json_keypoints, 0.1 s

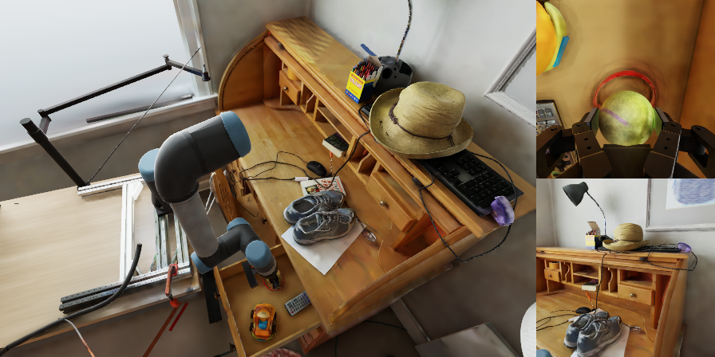R 279 -422 64, 20 0 -98, 0 100 0, 59. Camera 113 -748 1139, 25 58 -78, 92 -40 0
{"arm": {"points": [254.6, -421.8, 181.7, 278.7, -461.2, 64.0, 279.0, -381.9, 64.3]}}

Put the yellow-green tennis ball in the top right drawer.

{"arm": {"points": [255.0, -423.0, 169.7, 279.5, -471.5, 52.3, 279.9, -375.3, 52.1]}}
